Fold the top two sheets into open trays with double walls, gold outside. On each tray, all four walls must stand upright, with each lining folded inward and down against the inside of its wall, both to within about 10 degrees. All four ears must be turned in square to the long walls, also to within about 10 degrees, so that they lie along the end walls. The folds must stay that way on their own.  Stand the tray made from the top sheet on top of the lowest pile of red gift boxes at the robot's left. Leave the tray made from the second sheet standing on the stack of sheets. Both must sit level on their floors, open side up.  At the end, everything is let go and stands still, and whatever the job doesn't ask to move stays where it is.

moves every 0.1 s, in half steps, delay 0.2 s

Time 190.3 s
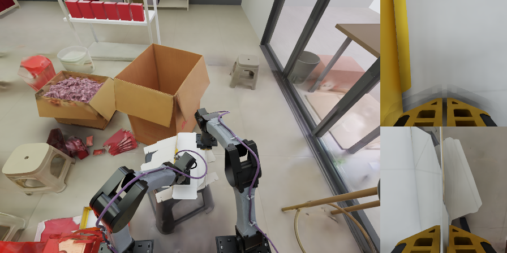C551 R520695369512599508599488496002 L490711337507593537600496492000

R519560493485502445527 L476554470480500513500
R509564498487500473527 L476554470480500513500
R515540498491502495518 L476554470480500513500
R523502501498502506500 L476554470480500513500
R523500501500502506500 L476554470480500513500
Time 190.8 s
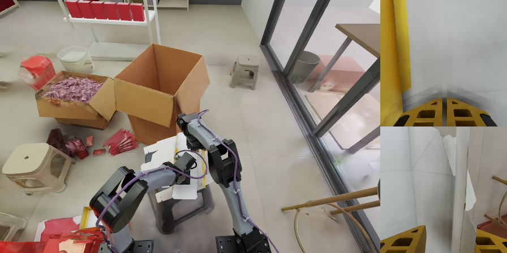C551 R517699369536593506593464498028 L490711337507593537600496492000

R520498502 L476554470480500513500
R510500507 L476554470480500513500
R505508506 L476554470480500513500
R506512502 L476554470480500513500
R508512502 L476554470480500513500
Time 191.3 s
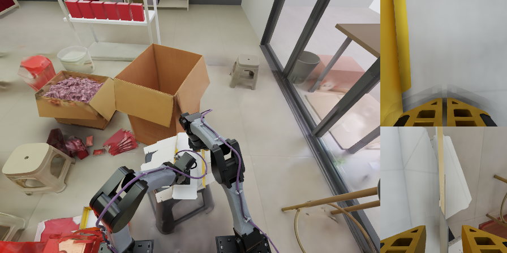C551 R519697369534594506594467496028 L490711337507593537600496492000

R508508502 L476554470480500513500
R505504504 L476554470480500513500
R504504501 L476554470480500513500
L476554470480500513500
L476554470480500513500
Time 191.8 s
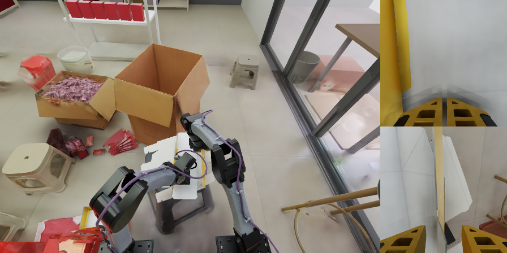C551 R520699369533594506594467497028 L490711337507593537600496492000

L476554470480500513500
L476554470480500513500
R486498506503500520506 L476554470480500513500
R469498512504498541506 L476554470480500513500
R464492514505498554516 L476554470480500513500
R463486518508498559513 L476554470480500513500
